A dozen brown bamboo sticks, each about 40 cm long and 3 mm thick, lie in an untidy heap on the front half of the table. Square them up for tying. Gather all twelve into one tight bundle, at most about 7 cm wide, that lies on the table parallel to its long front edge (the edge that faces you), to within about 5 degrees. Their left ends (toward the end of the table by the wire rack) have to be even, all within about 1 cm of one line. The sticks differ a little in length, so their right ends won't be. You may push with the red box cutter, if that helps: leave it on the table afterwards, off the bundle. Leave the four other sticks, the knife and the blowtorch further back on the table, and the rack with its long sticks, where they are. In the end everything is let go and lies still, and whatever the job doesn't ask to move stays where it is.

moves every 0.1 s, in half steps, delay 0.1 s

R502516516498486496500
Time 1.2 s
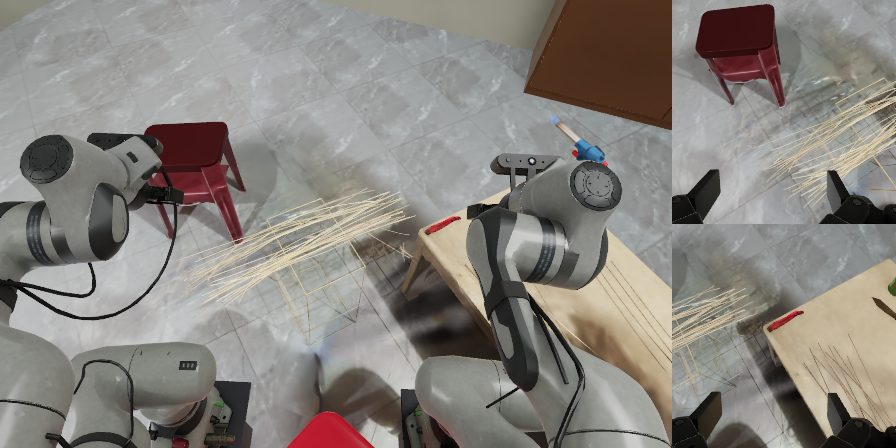C556 R585687374503588548600500494088e562639227 L404685383501587549600501496088e417641232

R506534534495472493500
R510546550493468494493
R511544552495466493493
R511540547496464491492
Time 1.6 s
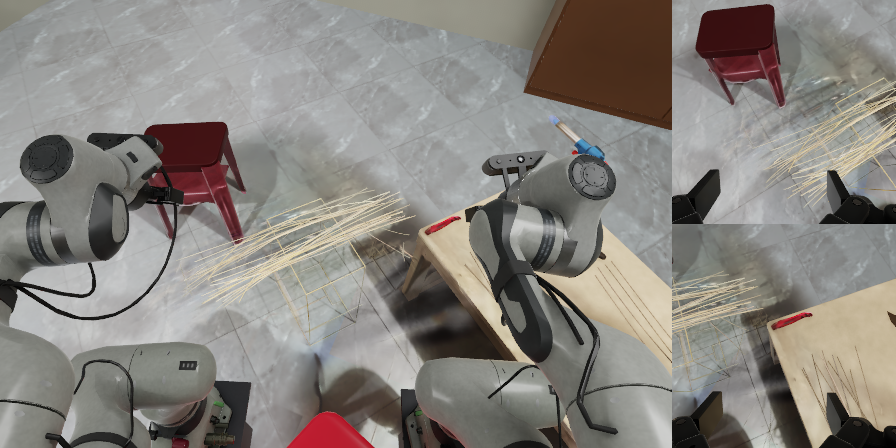C556 R586694381498589545599495514084e568633234 L404685383501587549600501496088e417641232

R510542546494466492500
R509542548494466492494
R510542550494464492500
R511544547495466493494
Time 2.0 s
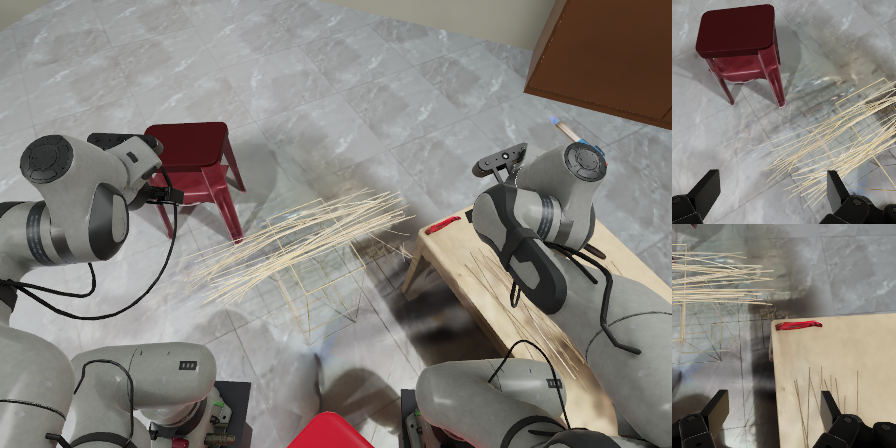C556 R588703390493591540591489540076e576623248 L404685383501587549600501496088e417641232

R511542547495466493500
R511542547494464492494
R509542548492464492500
R510544550493466494494
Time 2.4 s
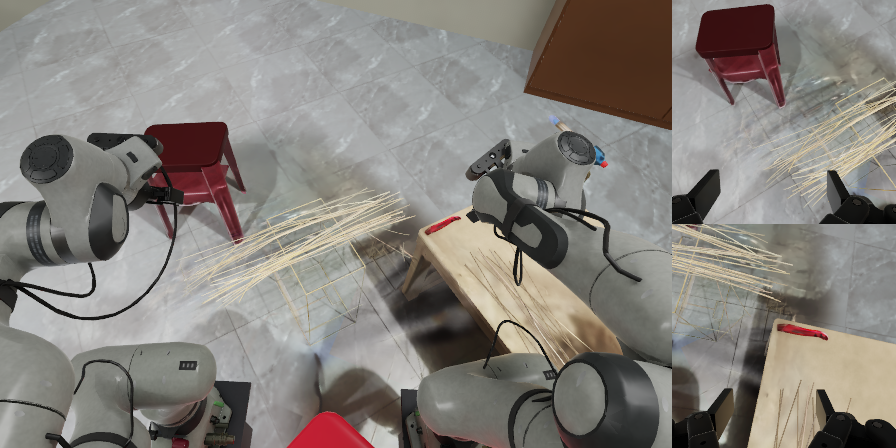C556 R590714401489594532574486566068e581617267 L404685383501587549600501496088e417641232

R510542550495466493500
R509544548494466492494
R509544548494466492500
R510542550495466493493
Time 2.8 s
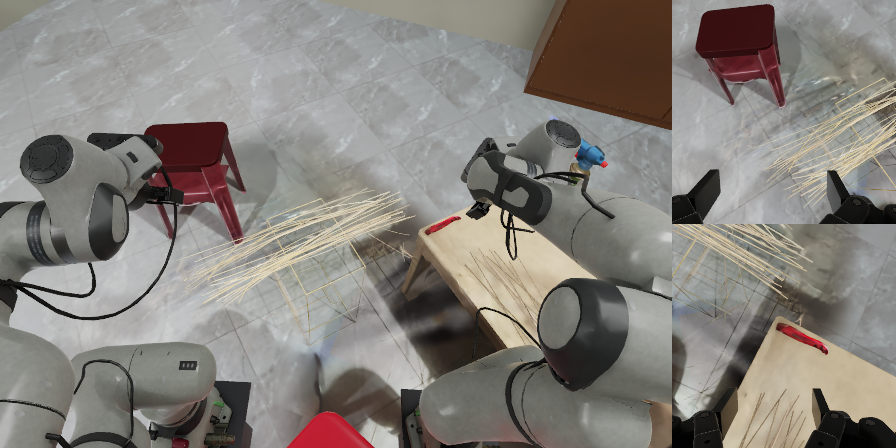C556 R592723409488596526555485582063e581615284 L404685383501587549600501496088e417641232

R512542549495464493500
R509542548494464492494
R510544550492466492500
R509544548493466494494
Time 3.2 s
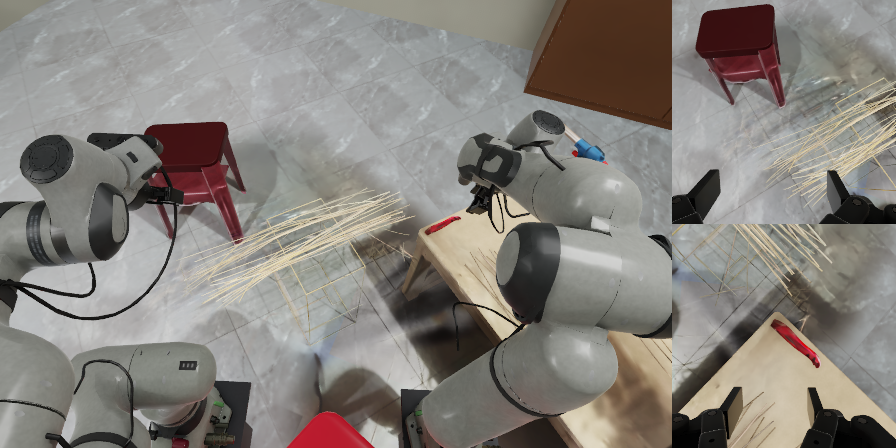C556 R594732419488598518530486594056e573615304 L404685383501587549600501496088e417641232

R511542547495466493500
R509542548494466492495
R508544546492466492500
R508548546493466494500
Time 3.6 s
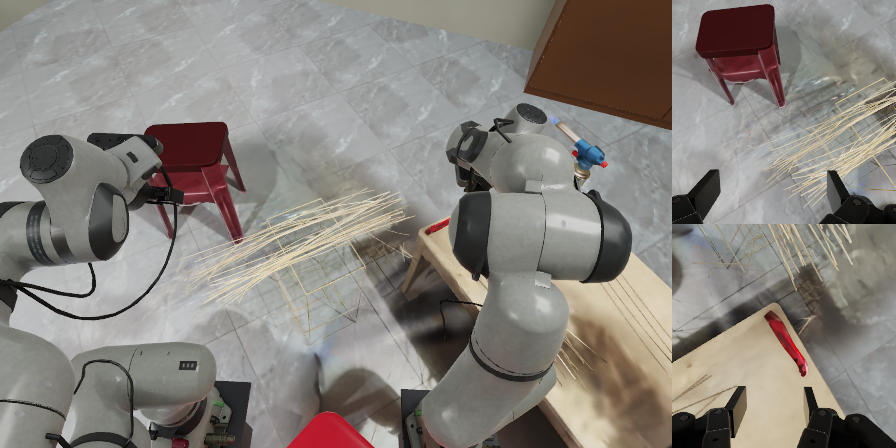C556 R596742428491599511503489599050e564621322 L404685383501587549600501496088e417641232

R509548542495466493500
R508552534494466492500
R506554530494466492500
R503534518496480495500
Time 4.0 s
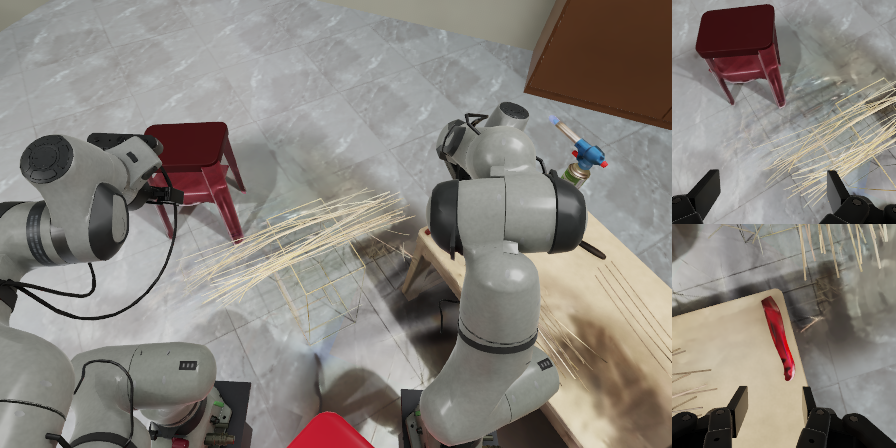C556 R597753436495600505476494597049e560629335 L404685383501587549600501496088e417641232

R505528511497484497500
R500528506497480497500
R502540506496482495500
R503530507498486496500
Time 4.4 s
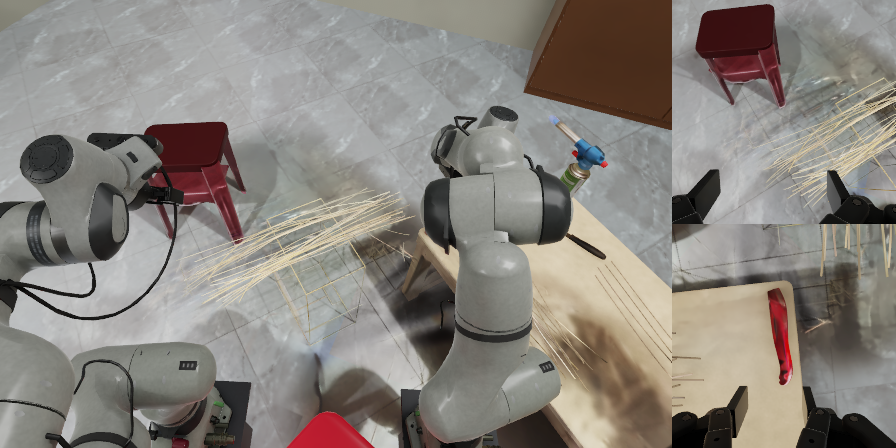C556 R598760438498600501462498593049e560634341 L404685383501587549600501496088e417641232

R500516504499492498500
R503512501
R501518502499496498500
R502518504
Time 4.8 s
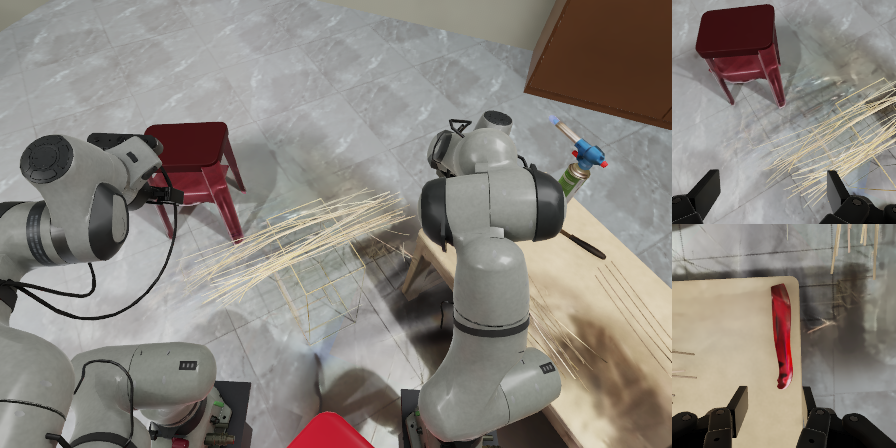C556 R598764438499600500457500590049e559637343 L404685383501587549600501496088e417641232

R501516502500496500500
R501514502
R501514502500496500500
R499510503
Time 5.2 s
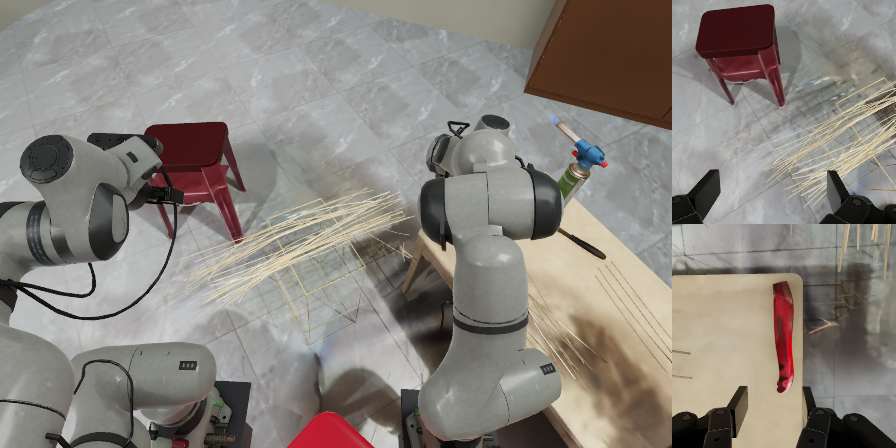C556 R598767438500600500454500589049e559638345 L404685383501587549600501496088e417641232

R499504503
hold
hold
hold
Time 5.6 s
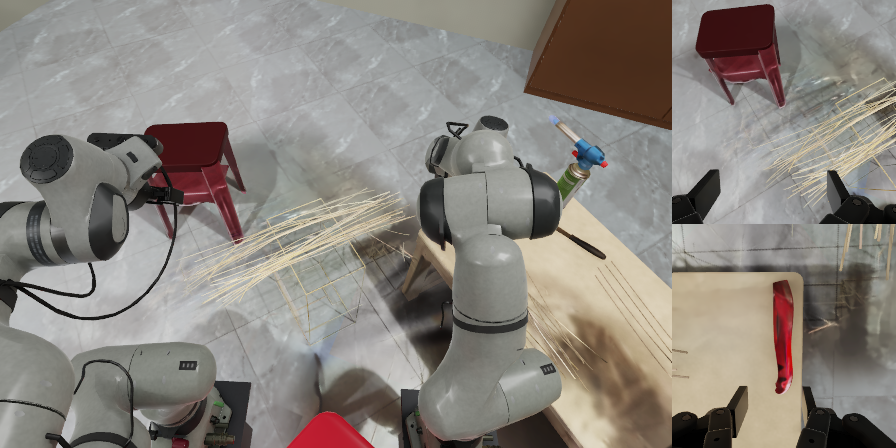C556 R598768438500600500454500589049e559639346 L404685383501587549600501496088e417641232

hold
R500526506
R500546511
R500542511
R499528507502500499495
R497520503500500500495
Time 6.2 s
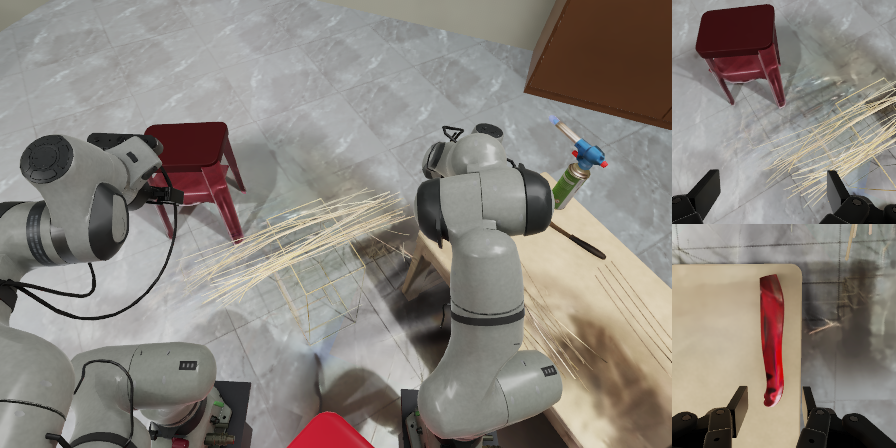C556 R598776440500600500454500589049e560644350 L404685383501587549600501496088e417641232

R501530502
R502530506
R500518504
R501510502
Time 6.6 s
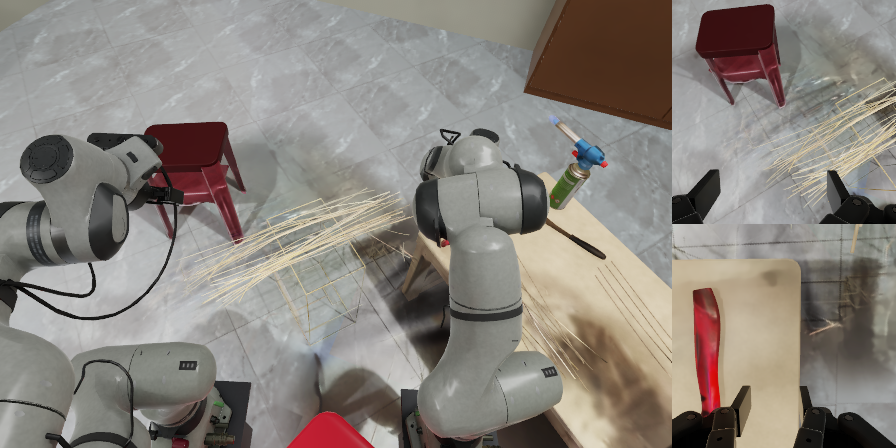C556 R598781440500600499454501589044e560646352 L404685383501587549600501496088e417641232

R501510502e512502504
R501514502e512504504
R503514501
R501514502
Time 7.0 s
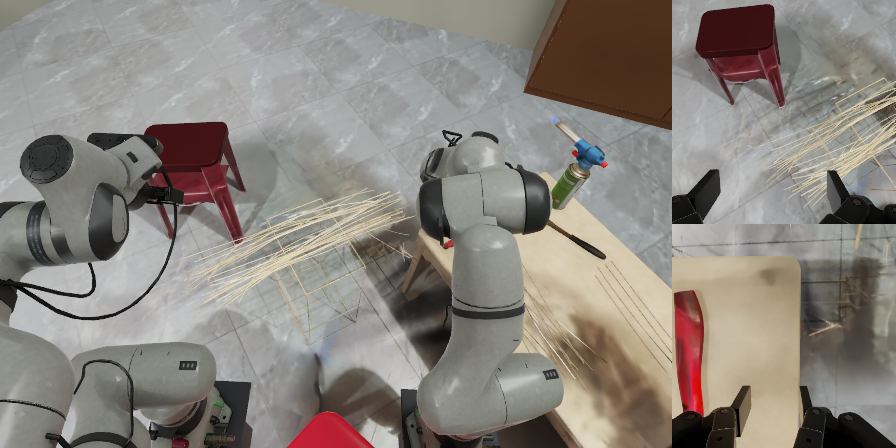C556 R598783440500600499454501589044e561647352 L404685383501587549600501496088e417641232

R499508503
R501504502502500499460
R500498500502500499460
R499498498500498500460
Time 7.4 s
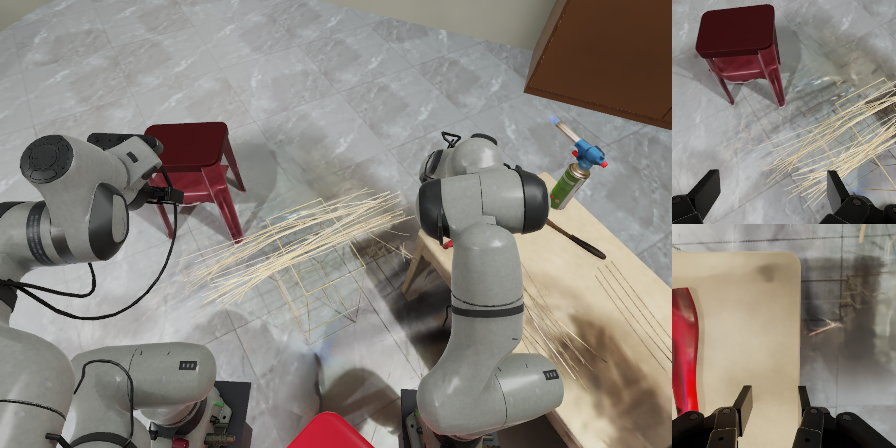C556 R598785441500600500454500589037e562648353 L404685383501587549600501496088e417641232

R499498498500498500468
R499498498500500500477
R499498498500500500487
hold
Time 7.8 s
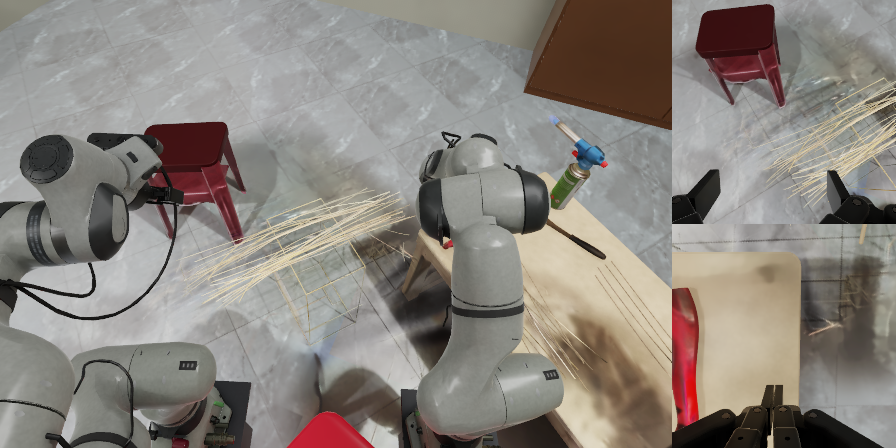C556 R598785441500600500454500589002e562648353 L404685383501587549600501496088e417641232

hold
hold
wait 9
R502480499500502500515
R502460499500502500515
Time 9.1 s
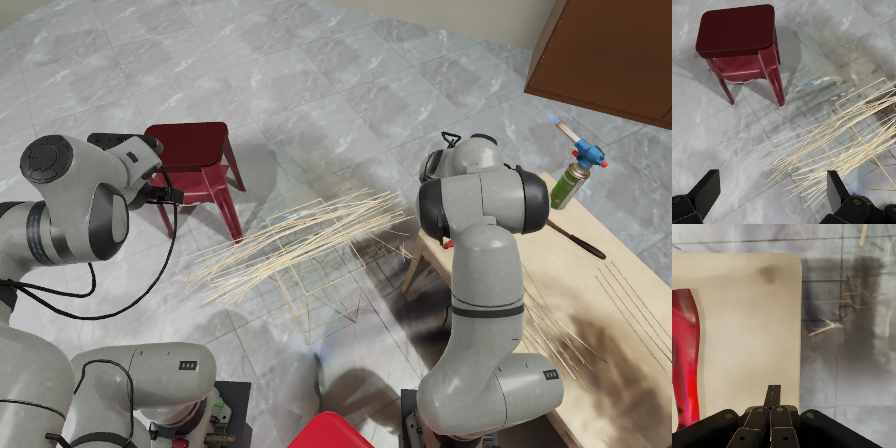C556 R598784440500600500454500589001e562647352 L404685383501587549600501496088e417641232

R515440479498502501529
R530438462498504501520
R537462454500504500532
R528484464500502500527
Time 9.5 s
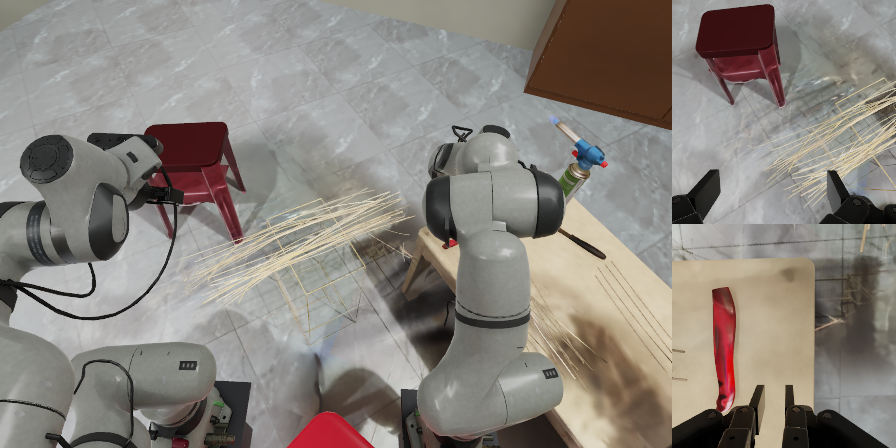C556 R603773436500600500456500590025e563640347 L404685383501587549600501496088e417641232

R522500474500500500518
R518498482500500500508e520488490
R515494483e521486487
R512496486
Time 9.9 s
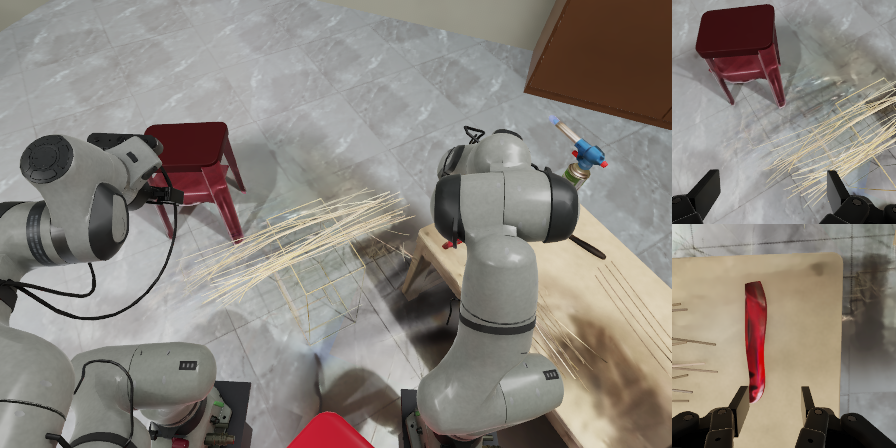C556 R607771430500600500456500590047e565636344 L404685383501587549600501496088e417641232

R509500490
R507500491
R509498490
R511498489
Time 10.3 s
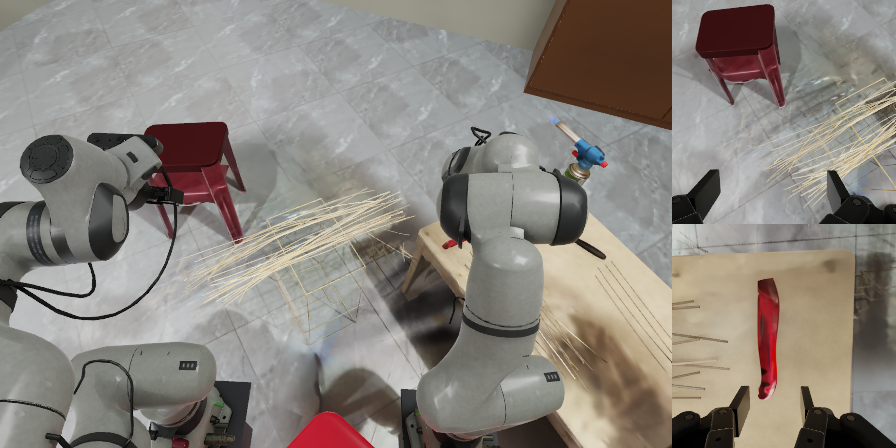C556 R609771427500600500457500590046e567635342 L404685383501587549600501496088e417641232

R510500492
R507500495
hold
hold
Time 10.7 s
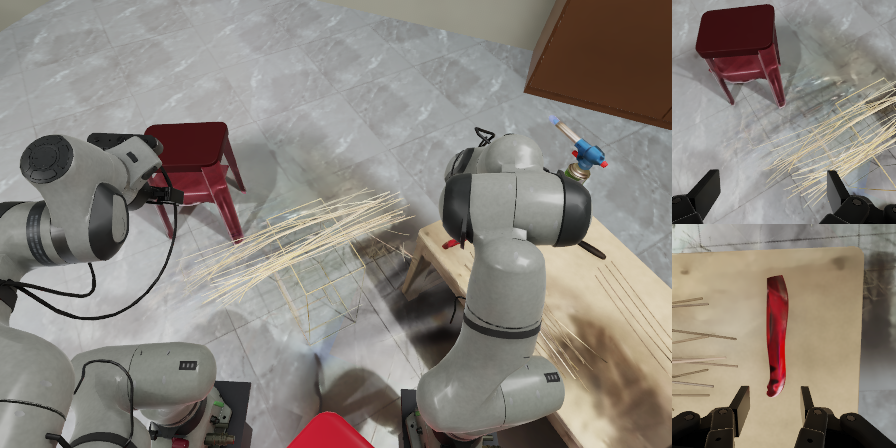C556 R611771426500600500457500590046e567635342 L404685383501587549600501496088e417641232

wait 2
R500522500500504500500
R499540498
R501536502
R502526504
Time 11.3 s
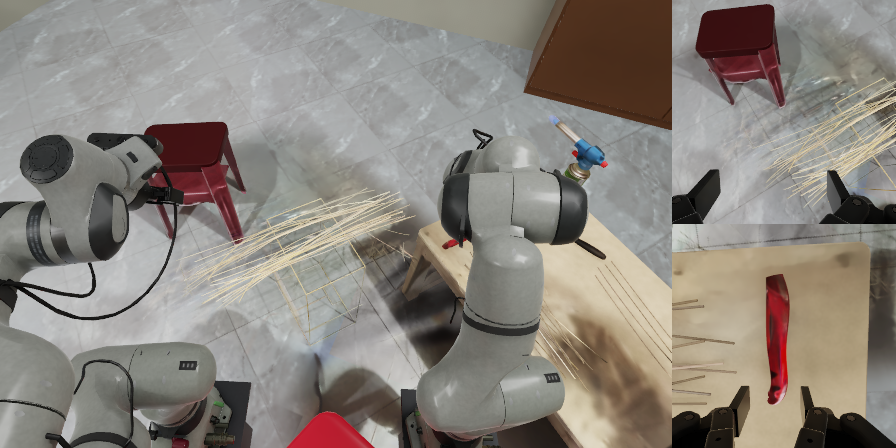C556 R611777425501600499458501591046e567636344 L404685383501587549600501496088e417641232

R500518504501502502500
R501526502
R502526504e515512511
R500518504e518506506
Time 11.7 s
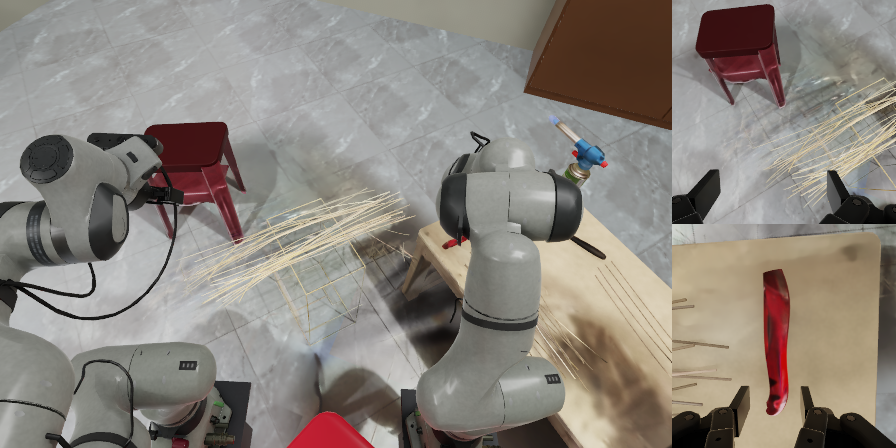C556 R611781425500600499459501591046e568639346 L404685383501587549600501496088e417641232

R503508503
R501508502
R497514503
R499518503
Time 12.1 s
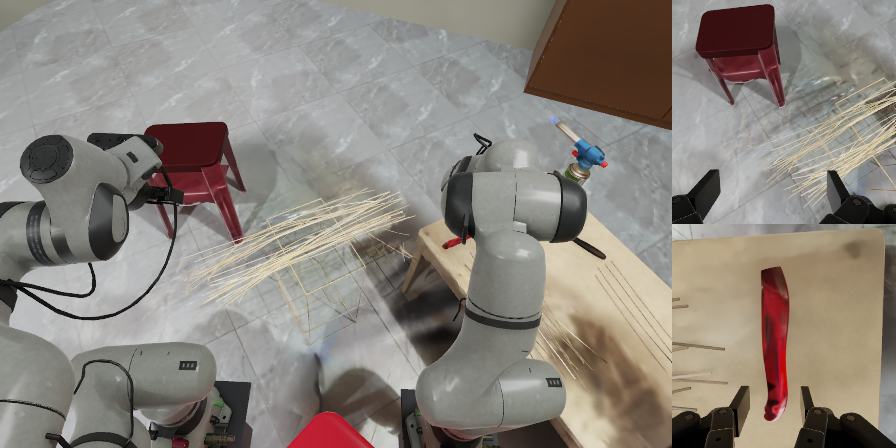C556 R611783425500600499459501591046e570639347 L404685383501587549600501496088e417641232

R500514504
R500506504501502502460
R502502504501502502460
R501502502500500500460
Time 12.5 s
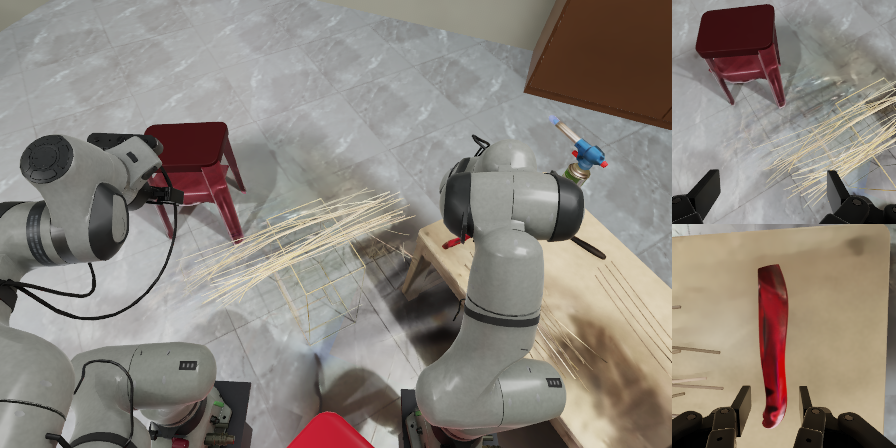C556 R611784425500600500459500591039e570640347 L404685383501587549600501496088e417641232

R499502503500500500465
R499502503500500500475
R501502502500500500479
R500502500500500500480
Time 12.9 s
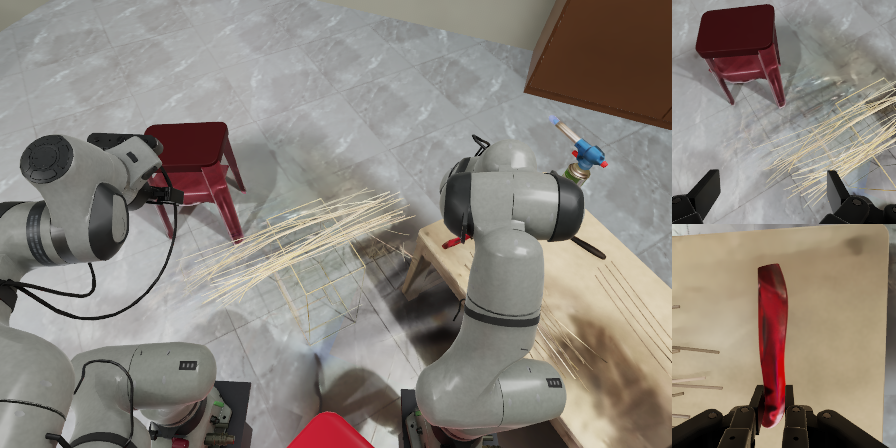C556 R611784426500600500459500591020e570640347 L404685383501587549600501496088e417641232

R500502500500500500480
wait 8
R500496500
R500490500
R500478500
R499464498
R502450473500516500490
R504446448500530500490
R505462429500532500490
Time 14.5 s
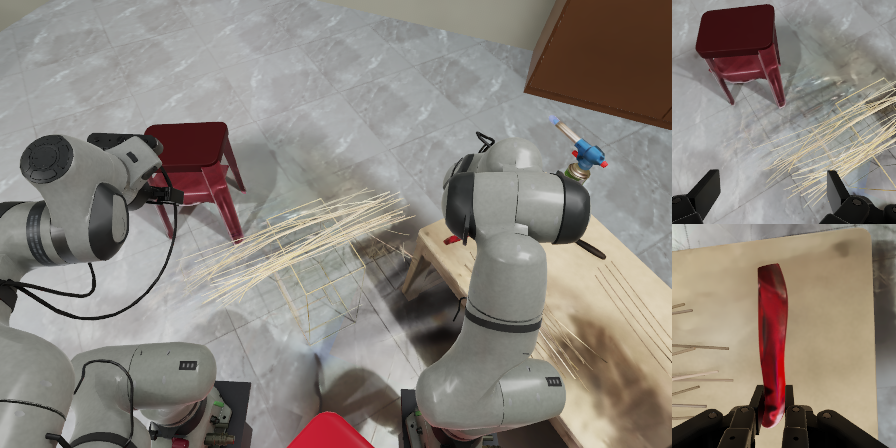C556 R612776421499600500470500595020e569635342 L404685383501587549600501496088e417641232

R503480429499532498490
R503494449499522498490
R502496452499520498490e507478469
R505494439500528500490
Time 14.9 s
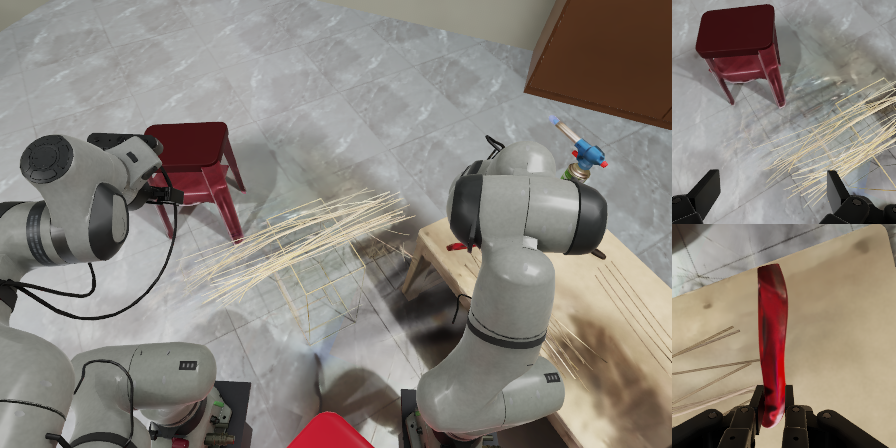C556 R613774410500600499490501600020e569629335 L404685383501587549600501496088e417641232

R507496443502522499490
R502494447502522499490
R500496442500530500490
R502496447500522500490
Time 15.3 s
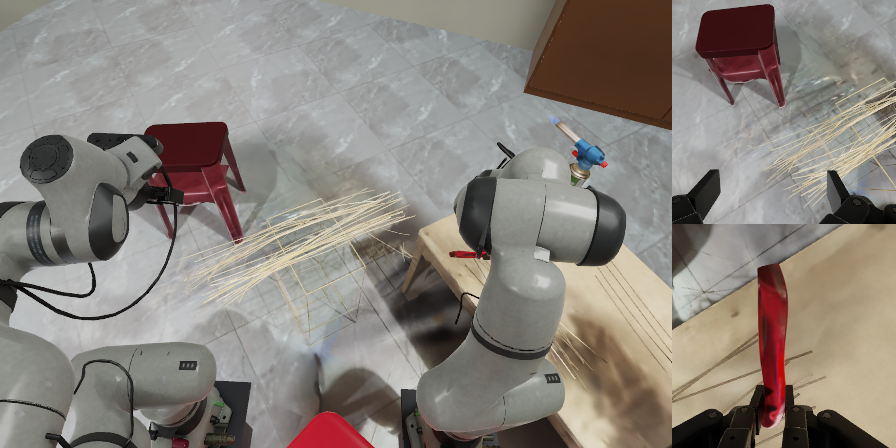C556 R614774397500600499511501599020e571625329 L404685383501587549600501496088e417641232

R504496446502520499490
R503498440502528499490
R501498445500522500490
R502494447500522500490
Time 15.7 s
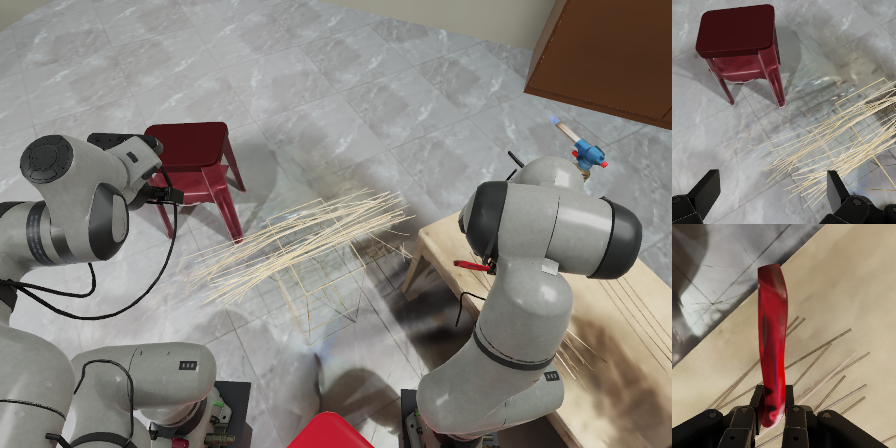C556 R616774385500600500528500596020e572622323 L404685383501587549600501496088e417641232

R502496443500528500490
R501498445500520500490
R501496445502522499490
R502496443500530500490
